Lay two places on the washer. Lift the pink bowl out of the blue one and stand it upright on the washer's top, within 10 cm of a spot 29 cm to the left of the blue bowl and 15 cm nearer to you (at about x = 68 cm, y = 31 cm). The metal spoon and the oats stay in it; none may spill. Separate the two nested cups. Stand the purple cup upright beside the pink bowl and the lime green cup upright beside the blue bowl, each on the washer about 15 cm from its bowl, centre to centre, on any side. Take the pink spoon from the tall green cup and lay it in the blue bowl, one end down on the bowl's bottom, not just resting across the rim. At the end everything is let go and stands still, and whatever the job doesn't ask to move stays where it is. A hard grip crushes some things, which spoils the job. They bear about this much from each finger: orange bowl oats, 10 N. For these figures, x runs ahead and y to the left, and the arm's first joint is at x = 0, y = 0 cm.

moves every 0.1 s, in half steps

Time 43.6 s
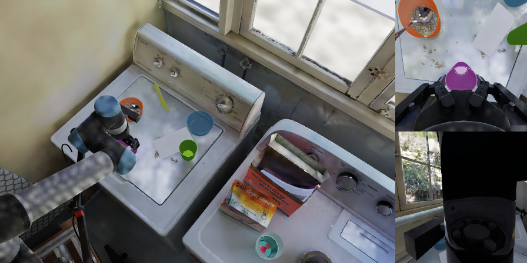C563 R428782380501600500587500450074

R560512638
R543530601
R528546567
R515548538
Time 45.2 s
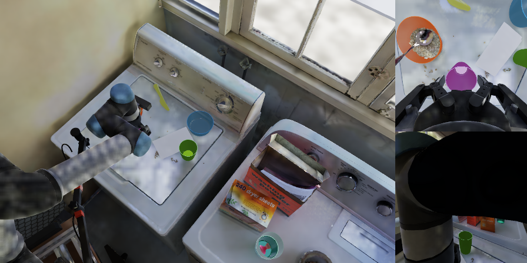C563 R434790396500600500587500450085

R502498500
hold
R502486500
R500476500
R502440498
R504406498
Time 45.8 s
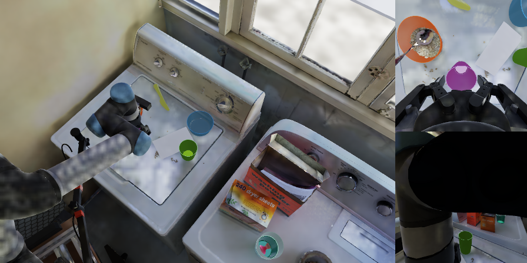C563 R434788395499600499587500450085

R522388483500494500500
R537382467502490500500
R570402434502478502500
R600422405502468502500
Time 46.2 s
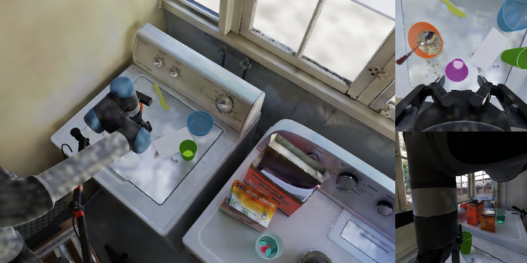C563 R438777391499600499589501454085

R625444379502460504500
R642458360500454504500
R652468348500450504500
R658472342500450506500
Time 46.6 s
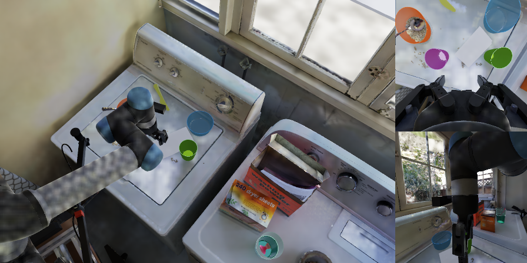C563 R454772376497600499595503470085

R660474338500448506500
R660476338500448506500
R662476336500448506500
R662476336500448506500
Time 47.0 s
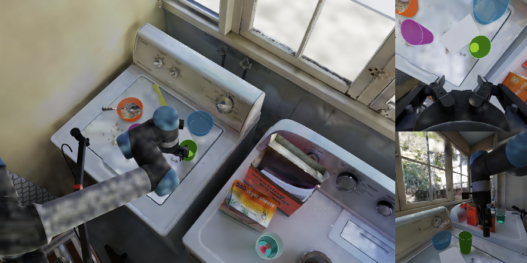C563 R474770357494600498599506492085

R664476336500448504500
R664476338500448504500
R664478338500448504500
R664480338500448506500
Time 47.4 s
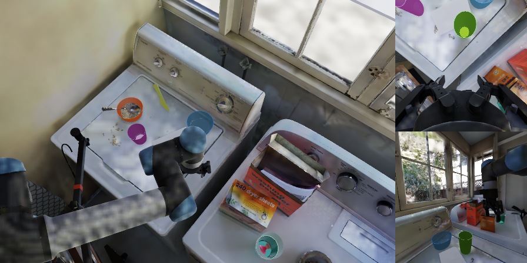C563 R493768338493600496599508513085

R664482336500448506500
R664482336500448506500
R666482336500448506500
R666482336500448506500
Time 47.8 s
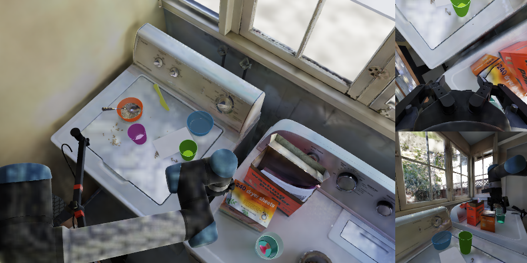C563 R511766321491599495594510532085

R666484336498448506500
R664484336498448506500
R664484336498448506488
R662484336498448506488
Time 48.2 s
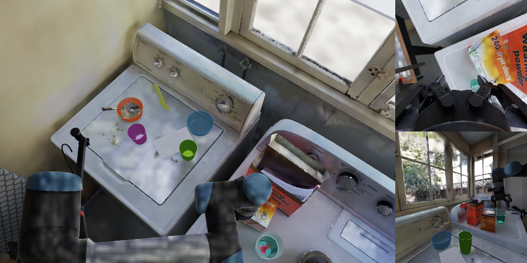C563 R533764299490599492583513554085

R648486350500452506480
R634486364500456504480
R605490393500466504471
R580492420500474502477
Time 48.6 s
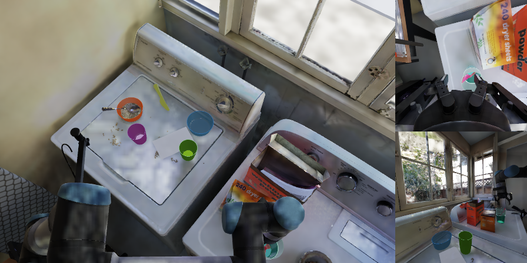C563 R549763283490599490572514568066

R551494449500484502481
R529496469500490500485
R516496484500496500492
R508496492
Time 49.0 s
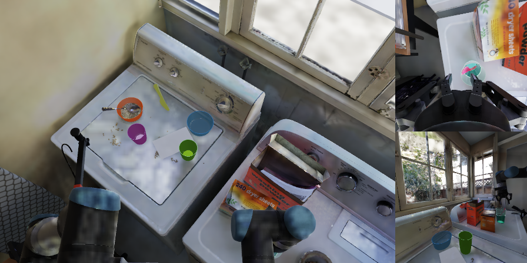C563 R554763278490599490568515572049

R504498496
R504498496
hold
hold
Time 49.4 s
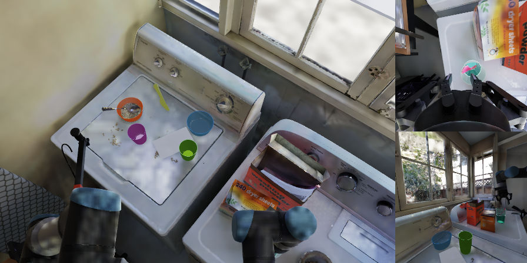C563 R554762277490599490568514572049

hold
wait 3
R500502504500508500500
R502506506500516500500
R506514512500538500500
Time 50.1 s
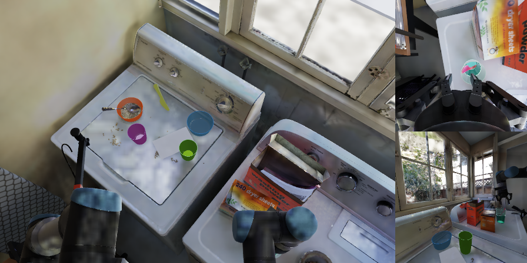C563 R555763277490599490570515570049

R512520518500556500500
R512520518500558500500
R512518518500556500500
R508522514500540500500
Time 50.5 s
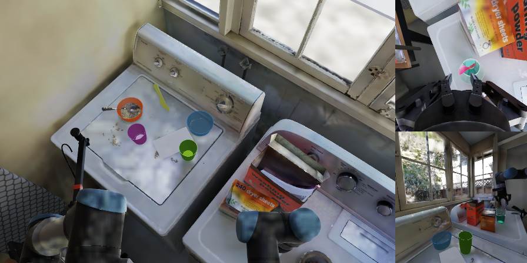C563 R556765279488599492582515555049

R504524510500526500500
R502532508500514500500
R502536506500506500500
R500536504
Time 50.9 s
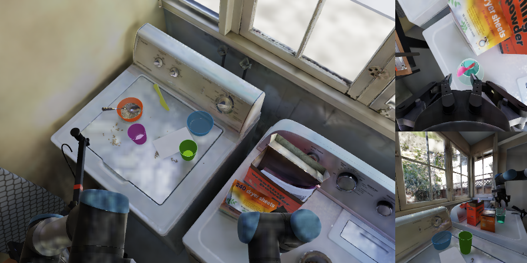C563 R557768279487599493588515546049

R498534504
R498526504
R498520504
R498514504
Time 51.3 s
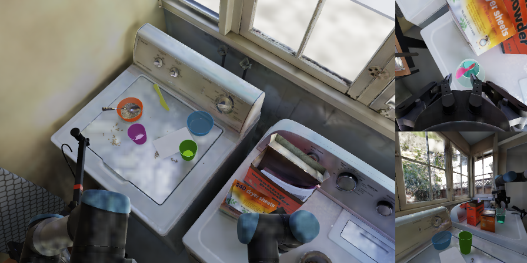C563 R557771279487599493588515545049

R498510504
R498506504
R498506504
R498504504
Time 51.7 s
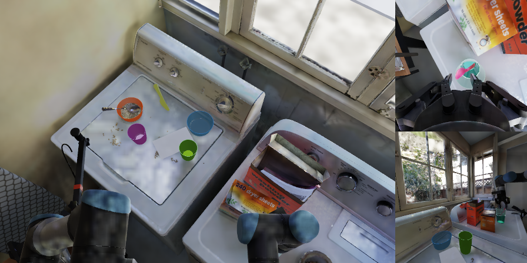C563 R557771280487599493588515545049

R498504502
R498502502500500500460
R500500500500500500460
R500498500500500500460
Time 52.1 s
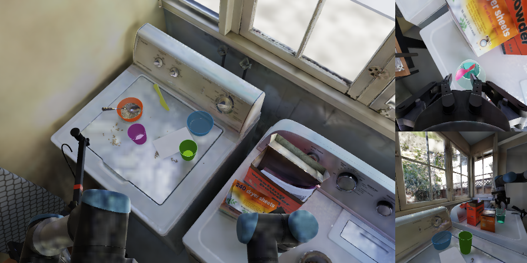C563 R556772280487599493588515545045

hold
R500496500500500500460
R500496500500500500474
R500496500500500500488
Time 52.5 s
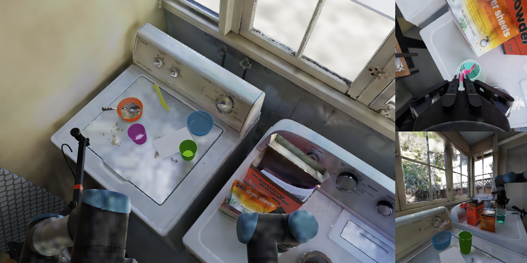C563 R556772280487599493588515545007

R500496500500500500491
R502496500500500500494
R502498500500500500494
R502498500500500500494
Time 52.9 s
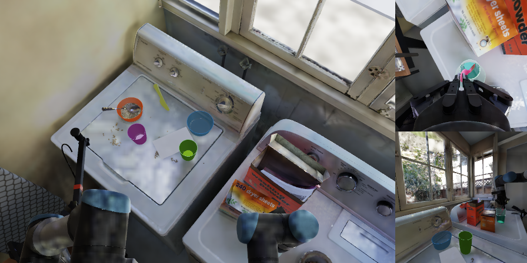C563 R556772280487599493588515545006

hold
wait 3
R498490498
R496478498
R492446496
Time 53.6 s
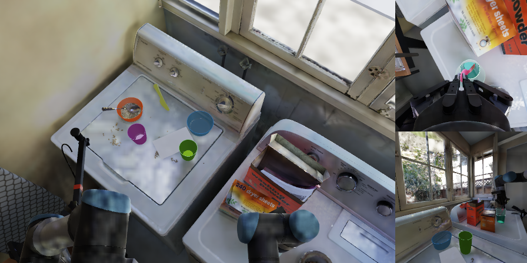C563 R556771280486599493588515545006

R490418494
R486370490
R482332488
R480302487
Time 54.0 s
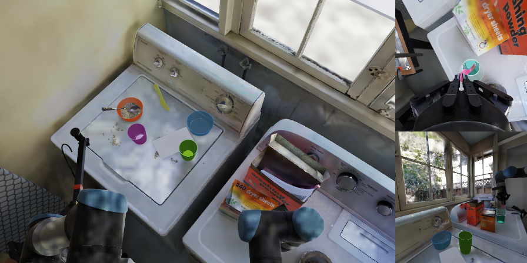C563 R555759280486599493588516545006

R476280487
R472290493
R468306499
R453352527502502492494
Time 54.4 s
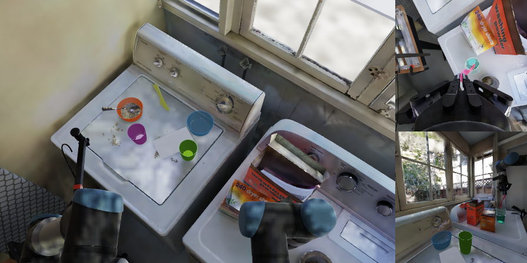C563 R552736279486599493588516545006

R439392554504504486494
R414434594507504480494
R395464629509506476494
R378486655511506472494
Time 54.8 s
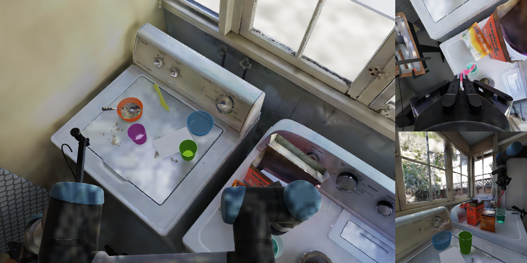C563 R544728289492600496589509544006

R369500672511506470494
R365510682513506468494
R363518686513508468494
R367526690513508468494
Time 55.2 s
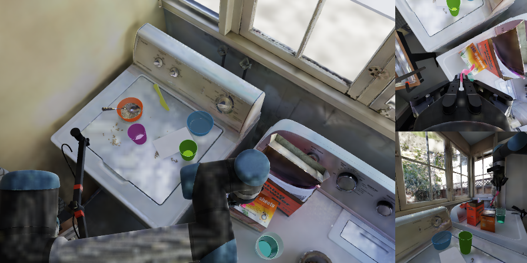C563 R529729310504600501591496542006

R369532692513508470494
R375538693513506470494
R379542693513506470494
R385548695513506470494
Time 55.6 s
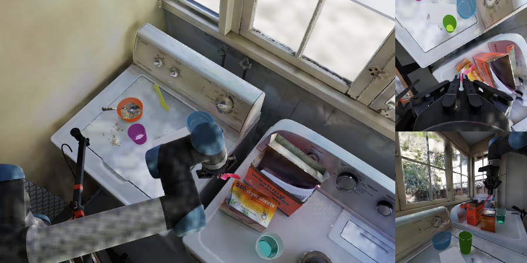C563 R514735334516599505591483539006

R389554695513506470494
R393558697513508470494
R395562697513508470494
R397564697513508470494
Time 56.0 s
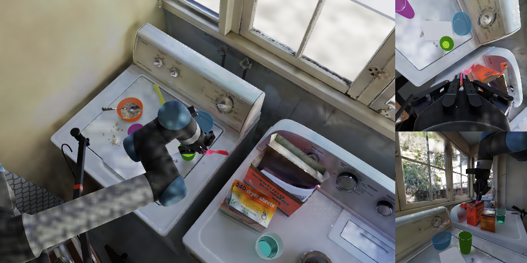C563 R502742358529595510589470535006

R399570697511506472494
R399574697511506472494
R401576697511506472494
R403578693511506474494
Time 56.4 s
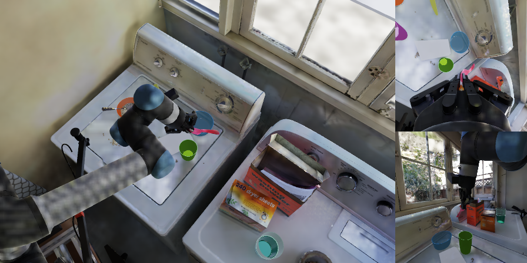C563 R492749379539591513586459531006

R407580687511506474494
R422590654509506478494
R437598624508504482494
R458590581506504488494
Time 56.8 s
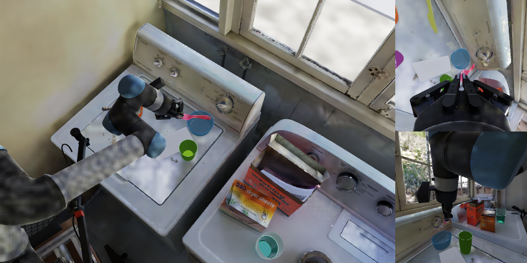C563 R481761401549586515582449527006

R475578551504502492494
R487554526
R492534512
R496520504
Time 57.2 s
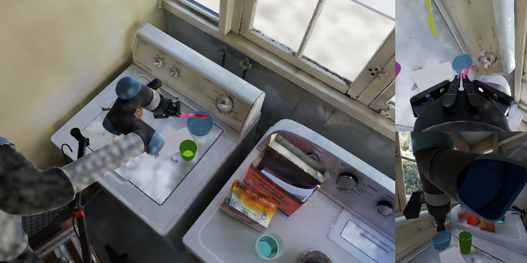C563 R479768406551584516580447526006

R498512500
R498506498
R498504498
R498504498
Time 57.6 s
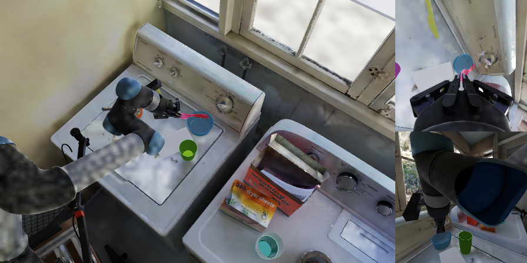C563 R479769406551584516580446526006

hold
hold
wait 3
R500510498500500502494
R498522498500500504494
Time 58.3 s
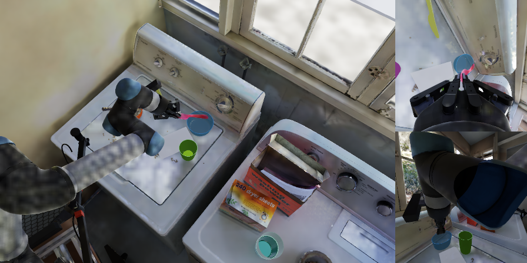C563 R478770406551584516580446526006

R498550496
R498572496498500506494
R498582496
R500586496
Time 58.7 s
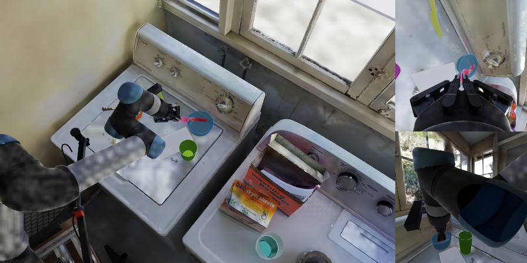C563 R478775406550585516581448526006

R500572498
R502558498
R502540498
R502524498
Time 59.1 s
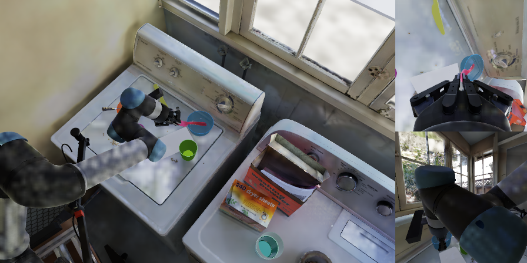C563 R477784406549586515582449527006

R502514498
R502508498
R502504498
hold
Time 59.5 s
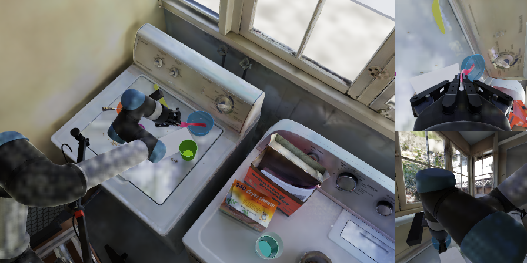C563 R478785405549586515582449526006

R502500500500500500530
R502500500500500500530
R502500500500500500530
R500500500500500500530
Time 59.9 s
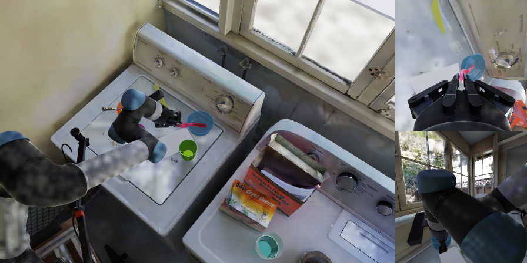C563 R478786405549586515582449526019

R500500502500500500524
R500498502500500500509
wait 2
R496490500
R492484498
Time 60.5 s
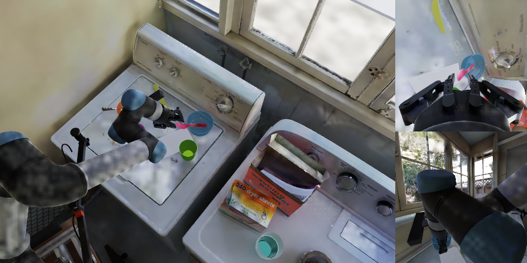C563 R478786405548586515582449526036

R480460495
R468436491
R462404489
R460380487
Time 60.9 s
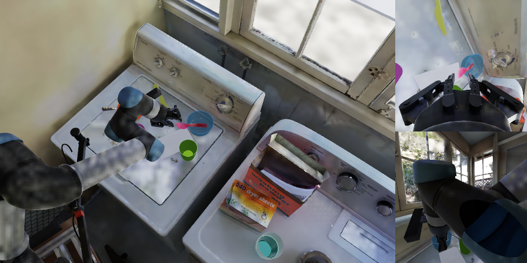C563 R475780404548586515582449526036

R464372489
R470370489
R478390493502500498515
R486408494502500498515
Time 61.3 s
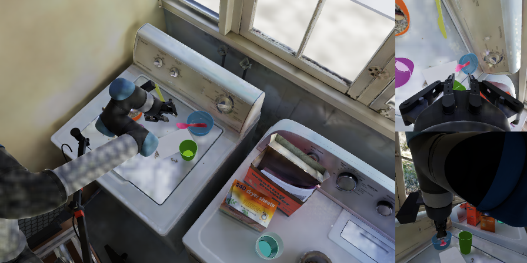C563 R471767403548586515582450527036

R490434496502500498515
R494456498502500498515
R496470500502500498508
R498478500
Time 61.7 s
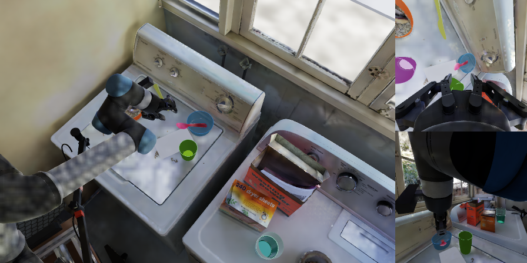C563 R471763403548586515582449527050

R498482500
R498484500
R498484500
R500488500
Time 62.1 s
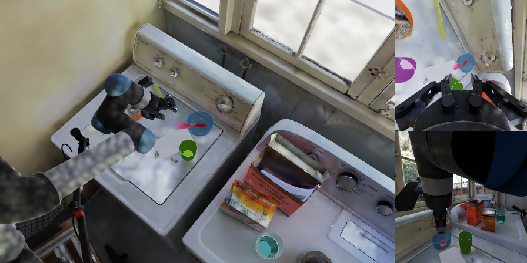C563 R471761403549586515582449526050

R500494500
hold
hold
hold
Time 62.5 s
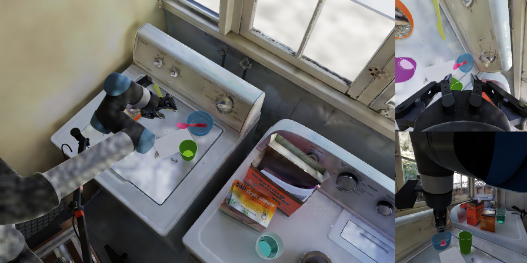C563 R470760403549586516582448526050

hold
hold
hold
hold
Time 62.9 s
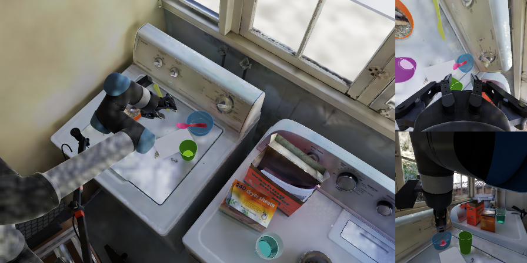C563 R470760403549586516582448526050

hold
hold
hold
hold
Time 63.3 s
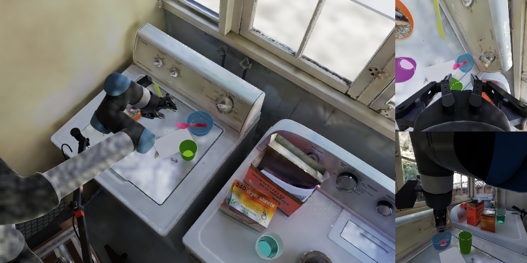C563 R470760403549586516582448526050

hold
hold
hold
hold
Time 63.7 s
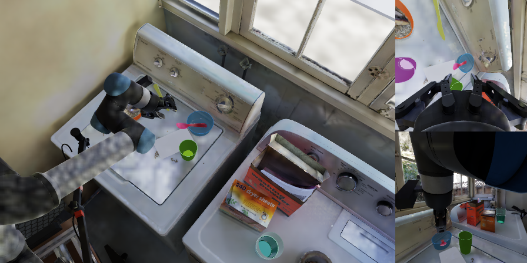C563 R471760403549586516582448526050

done
